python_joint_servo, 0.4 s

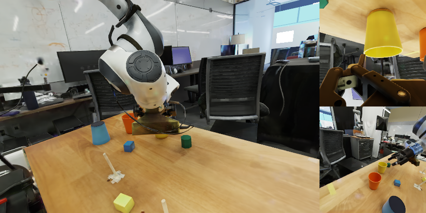R joints -12 25 2 -121 88 137 -132, 642 9 111, 50 61 -61, -75 66 5, 88. Camera 289 -464 331, 60 75 -29, 76 -64 -10
arm.servo_j([-0.207, 0.430, 0.030, -2.113, 1.533, 2.385, -2.296])
arm.gripper.move(0.088)

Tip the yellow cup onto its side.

arm.servo_j([-0.199, 0.460, 0.039, -2.083, 1.574, 2.422, -2.360])
